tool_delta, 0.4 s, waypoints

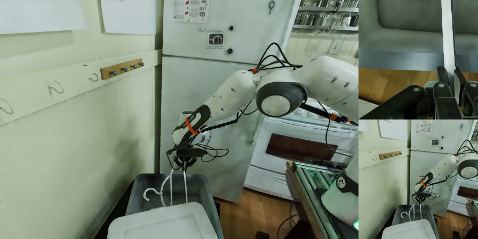R 74 697 747, 1 99 -11, -100 0 -7, 10. Camera 395, 3 45 89, 100 -6 0

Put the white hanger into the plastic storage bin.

R629495588499524502490
